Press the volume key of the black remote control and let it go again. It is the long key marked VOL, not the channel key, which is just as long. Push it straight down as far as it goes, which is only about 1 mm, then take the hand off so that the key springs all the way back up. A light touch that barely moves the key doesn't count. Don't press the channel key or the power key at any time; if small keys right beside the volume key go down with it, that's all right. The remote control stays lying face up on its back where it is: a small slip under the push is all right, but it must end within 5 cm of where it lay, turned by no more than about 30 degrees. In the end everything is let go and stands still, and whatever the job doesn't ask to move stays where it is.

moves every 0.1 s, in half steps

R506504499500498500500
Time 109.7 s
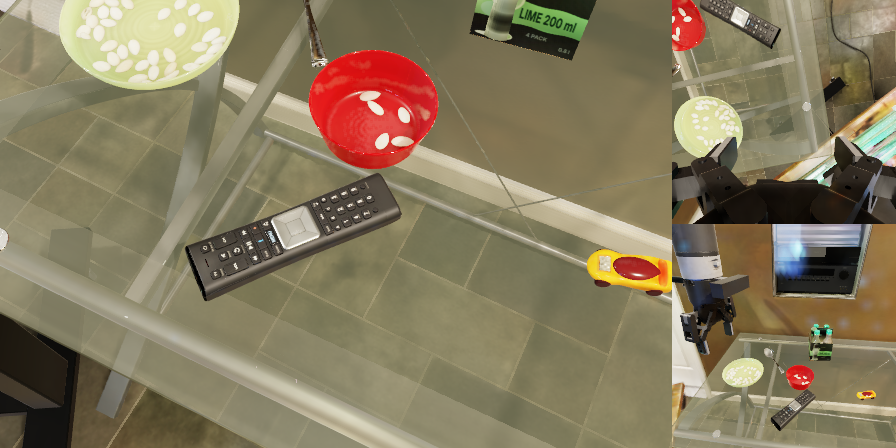C564 R436559323499600500440499420085

R521516492500490500500
R545536482500478500500
R571562471500462500500
R596592461500448500500
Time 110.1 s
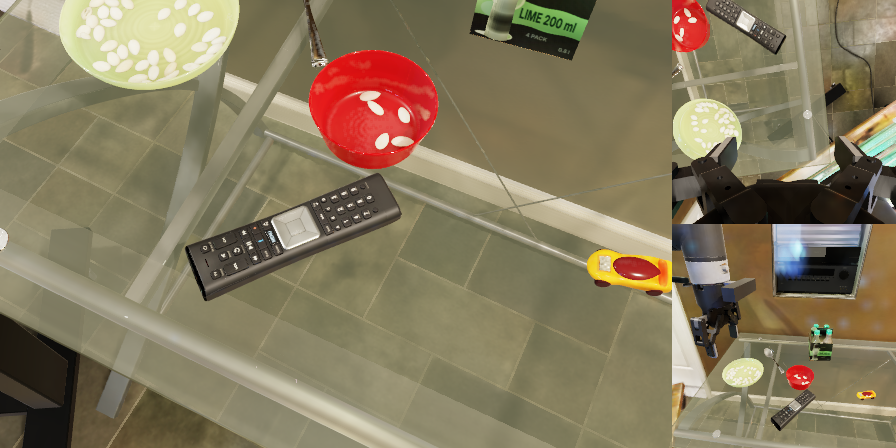C564 R441563321499600500446499416085

R614620453501434502500
R625648448501424502500
R630670445501416502500
R626688445501412502500
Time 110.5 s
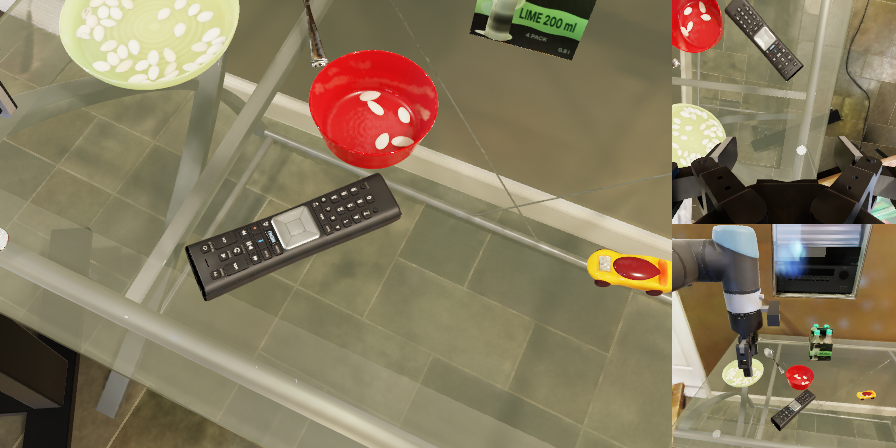C564 R457578315499600499474499403085

R616700449503410501500
R600706454502410499500
R583702459502414499500
R567692467500420500500
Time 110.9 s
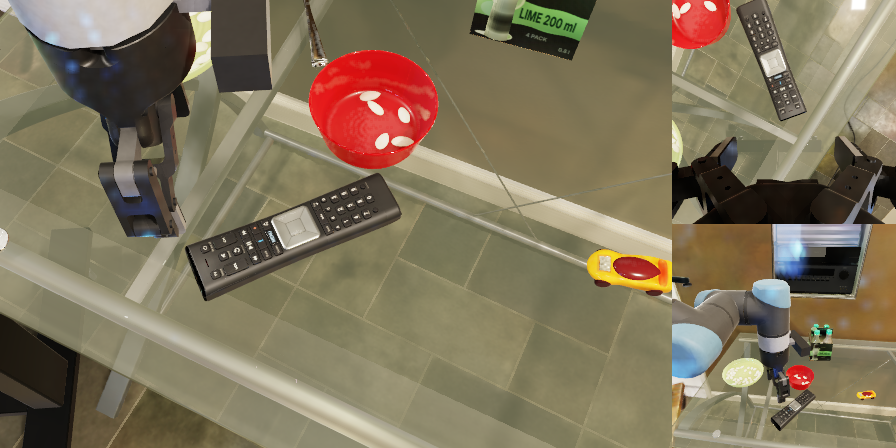C564 R470601309500600500511500401085

R549672473501430502500
R533644480501442502500
R518608487501456502500
R508572493501472502500
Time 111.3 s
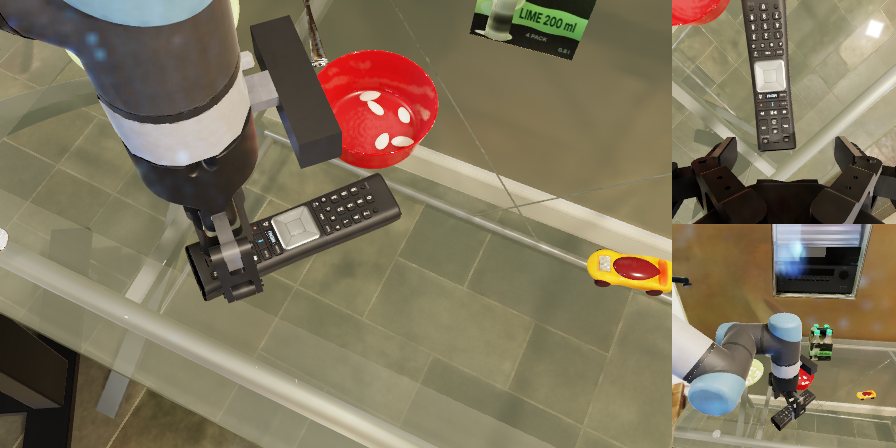C564 R476619307501600500536499407085

R501544497501484502500
R497526499501492502500
R496516500
R496510500
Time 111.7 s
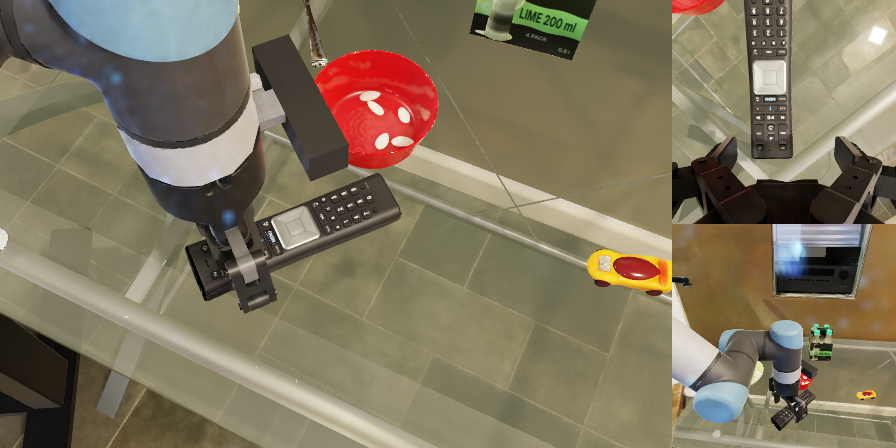C564 R476622306500600500541500409085

R496508500
R496504500
hold
hold
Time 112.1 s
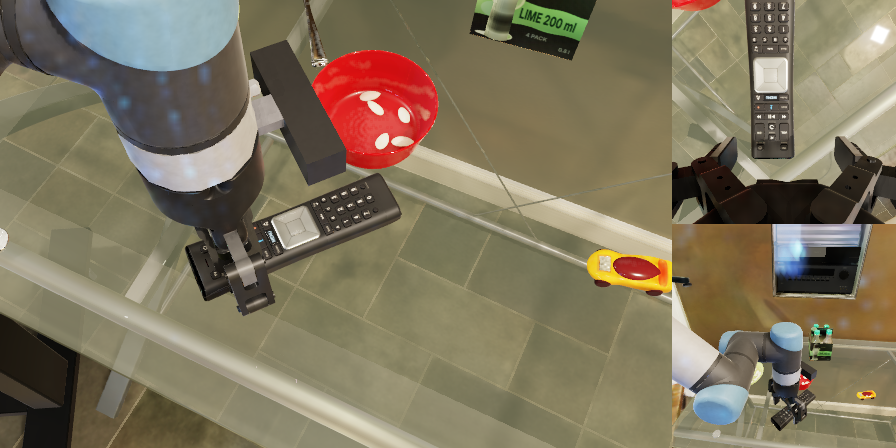C564 R476623306500600500541500409085

hold
hold
hold
R501502502500500500460
R501506502500500500460
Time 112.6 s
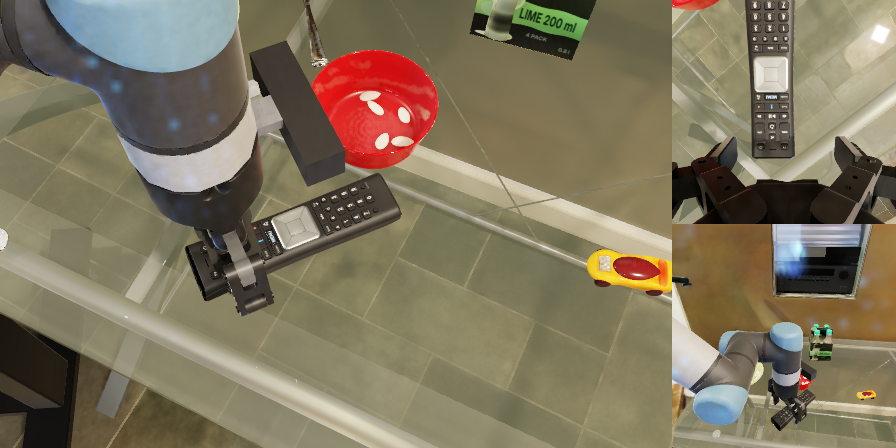C564 R475624306500600500541500409085

R501510502500500500460
R501514502
R501514502500500500460
R498516501500500500460
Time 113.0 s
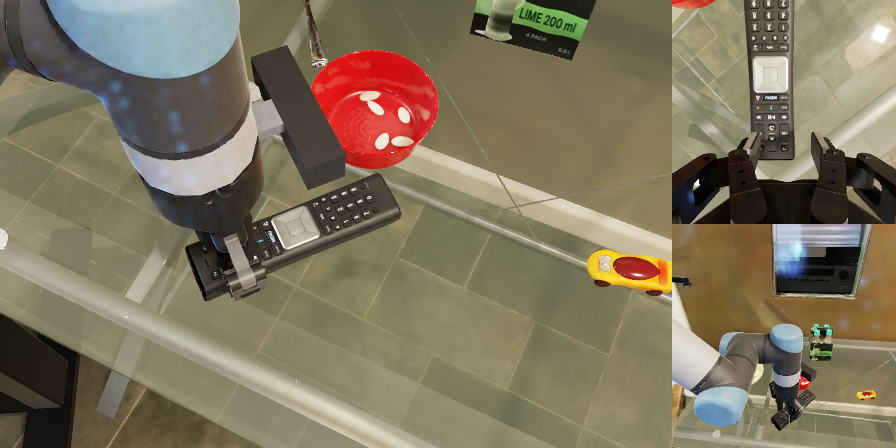C564 R476625306500600500541500409045

R498512501500500500460
R499512503500500500460
R501512502500500500466
R501510502500500500479
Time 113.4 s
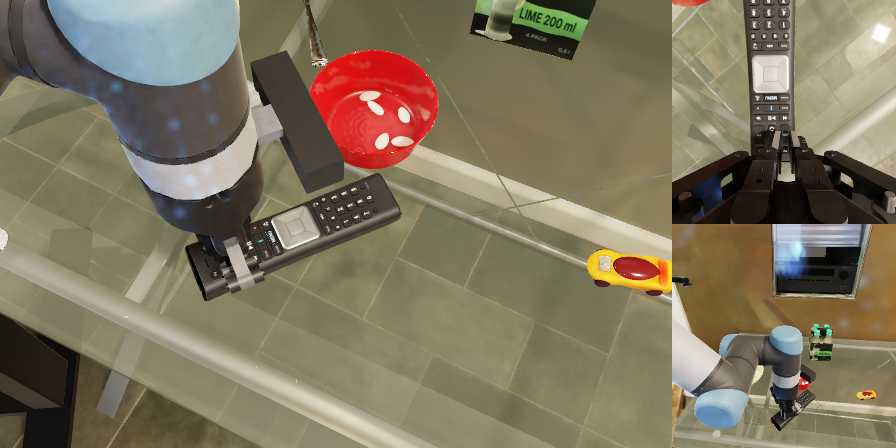C564 R475626306500600500541500409006

R501510502499500498492
R501510502499500498495
R501508502
R501508502
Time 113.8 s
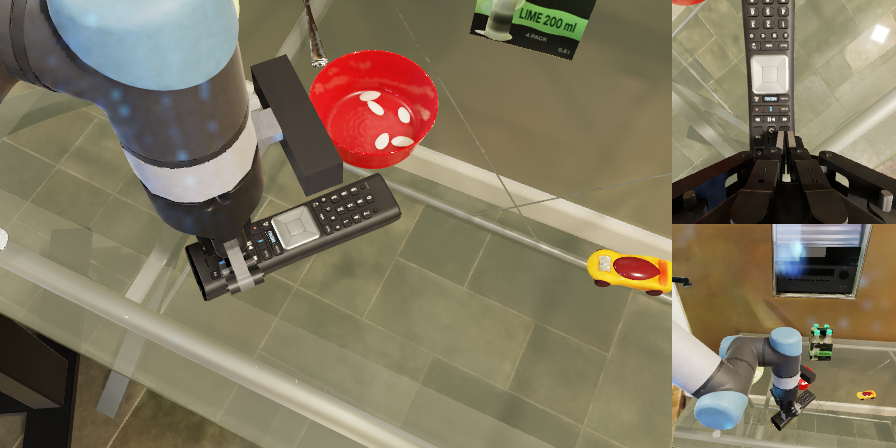C564 R475627306500600500541500409001

R501508502
R501510502
R501508502
R501510502
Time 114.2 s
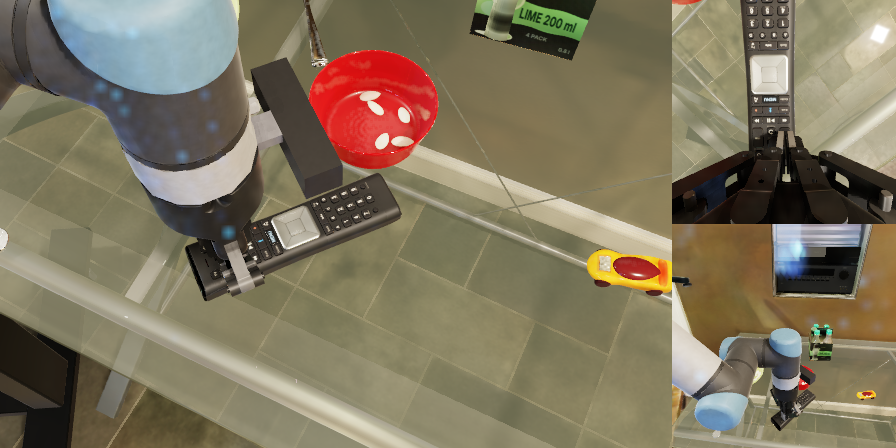C564 R475628306500600500541500409001

R501510502
R501510502
R501510502
R501510502
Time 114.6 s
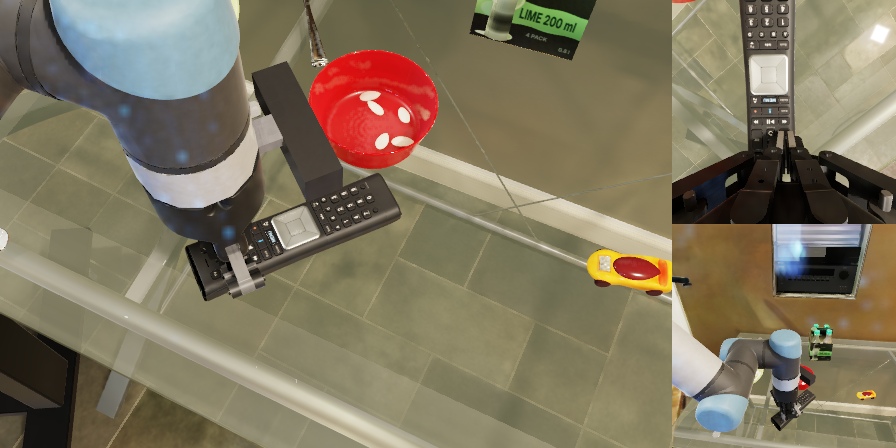C564 R475629306500600500541500409001

R499510503
R499508503
R499506503
R501504502
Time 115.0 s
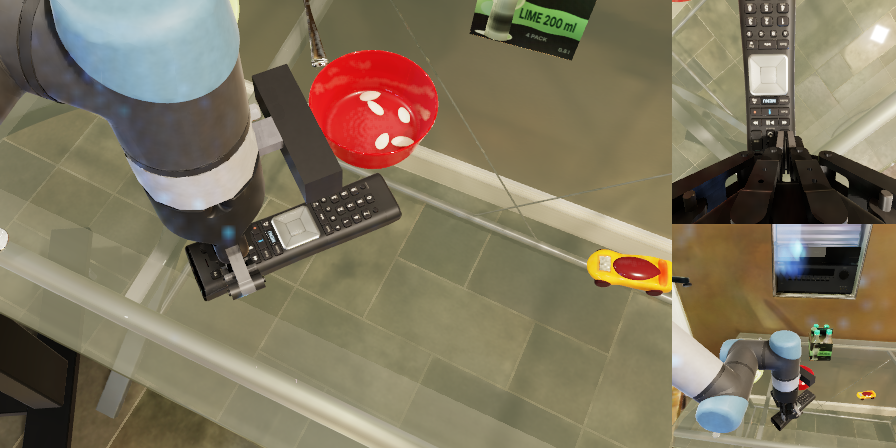C564 R475629306500600500541500409001

hold
R499504503
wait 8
R499496503
R499488503
R498476501
R501464502
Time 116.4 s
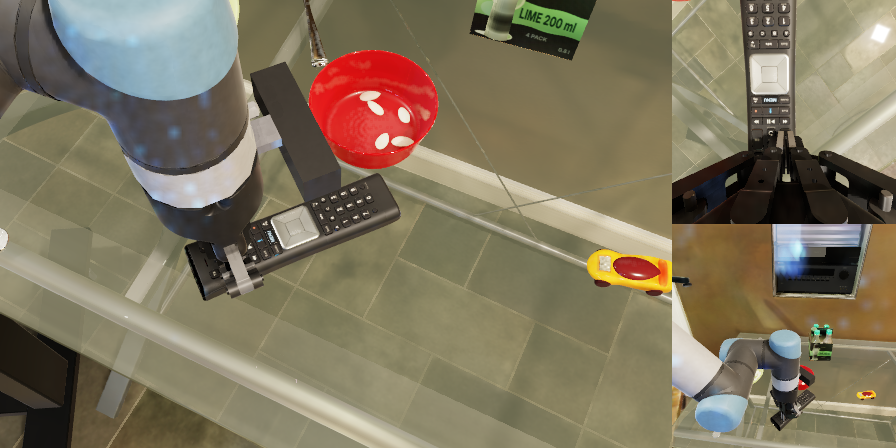C564 R475628307500600500541500409001

R503464501
R504458500500498500540
R504456500500498500540
R504452500500498500540
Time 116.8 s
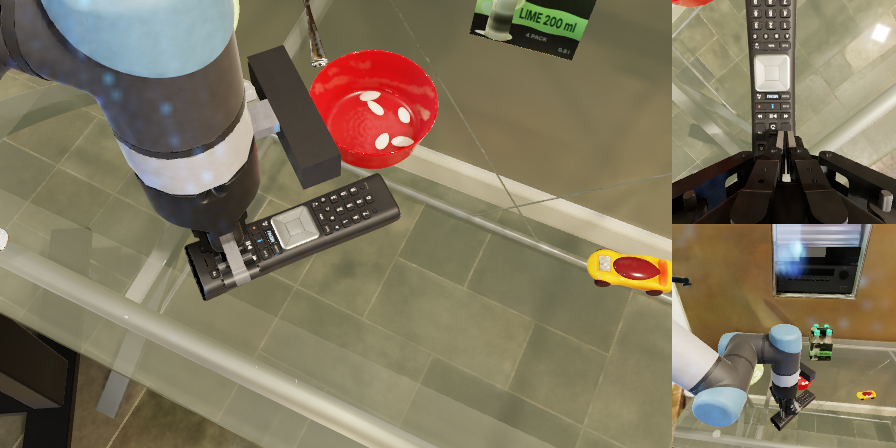C564 R475624307499600500541500409007

R504456500500498500540
R504454500499500498540
R504452500499500498540
R504450500499500498540
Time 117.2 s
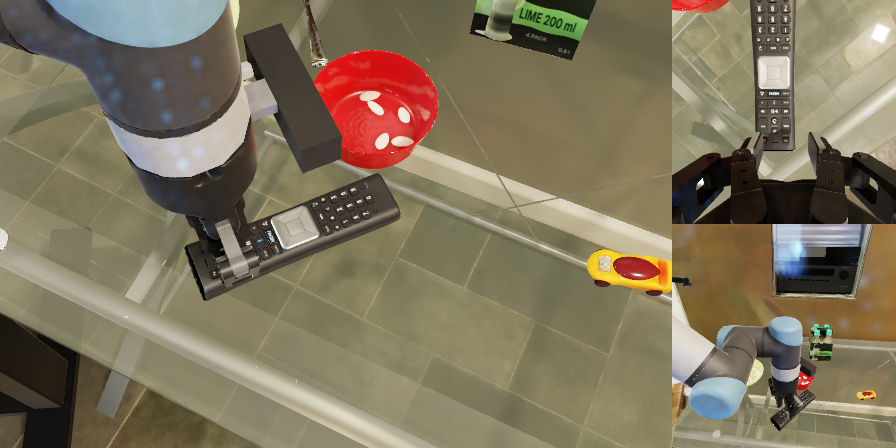C564 R475619307499600500541501409046

R504460500499500498540
R504470500499500498533
R504480500499500498520
R504486500499498498507
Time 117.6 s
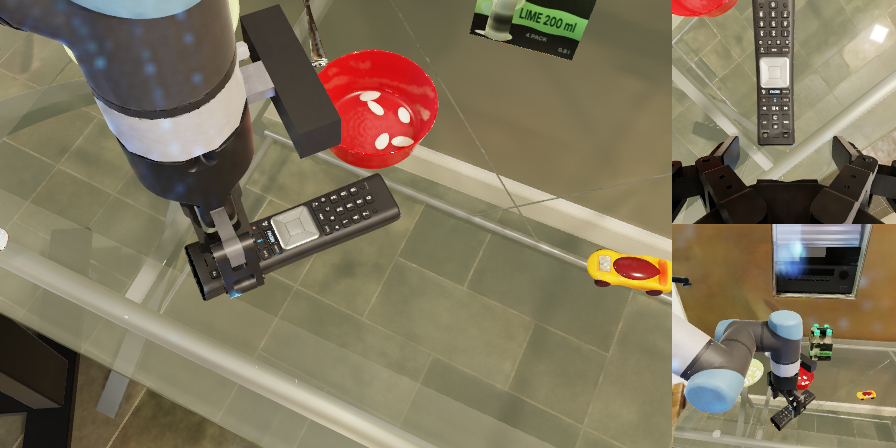C564 R475616307499600500541500409082

R504490500
R504494500
R504496500
hold
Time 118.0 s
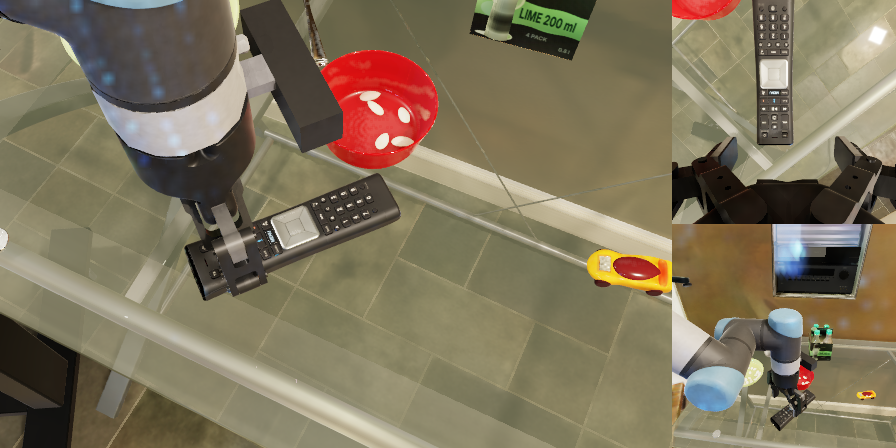C564 R475615307500600500541500409084

hold
hold
hold
hold
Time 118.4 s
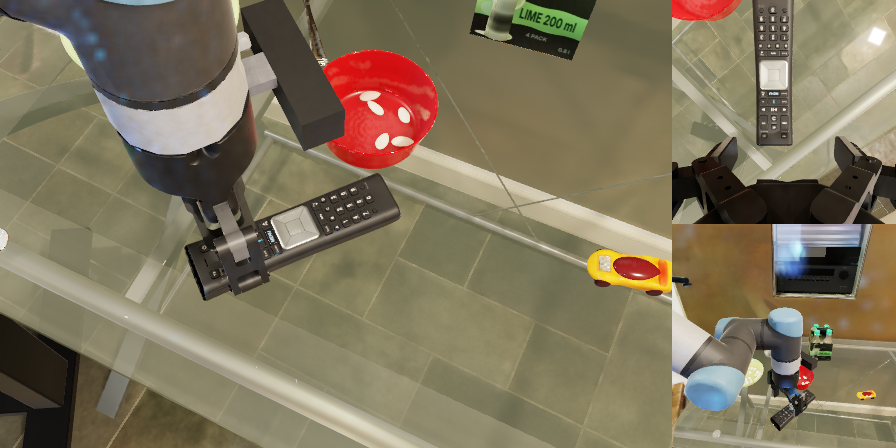C564 R476614307500600500542500409084

hold
hold
hold
hold
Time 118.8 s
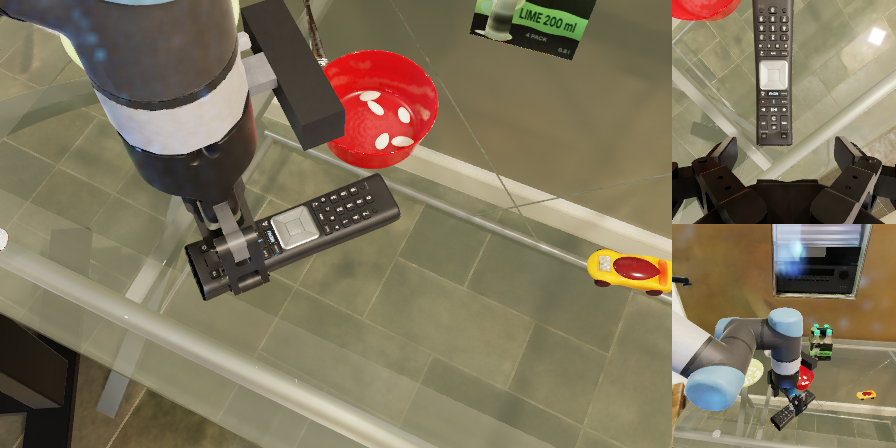C564 R476614307500600500542500409084

hold
hold
hold
hold
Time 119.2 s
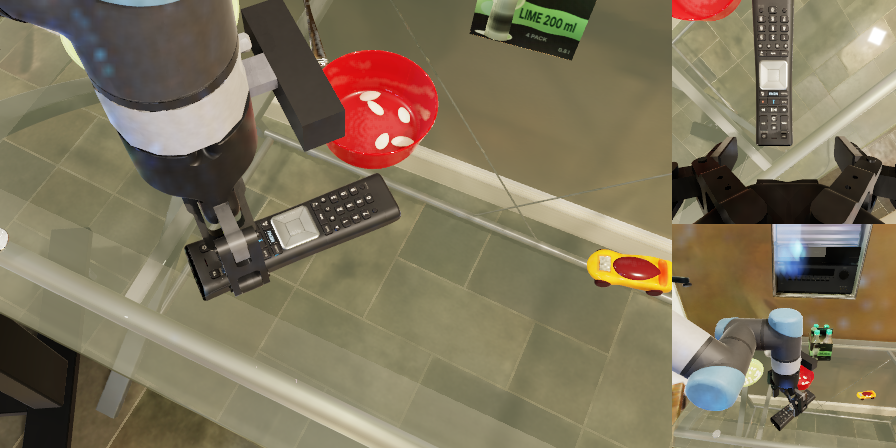C564 R476615307500600500542500409084

done
